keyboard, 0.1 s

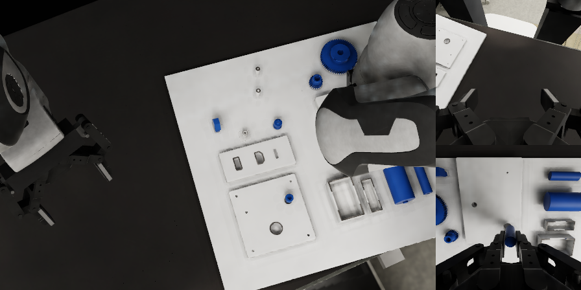R 217 937 329, -2 100 -3, 28 -3 -96, 15. L -184 827 193, 30 88 -37, -77 0 -64, 85. Camera 1017, 0 95 30, 100 0 0

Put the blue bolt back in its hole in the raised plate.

R> f1 x15
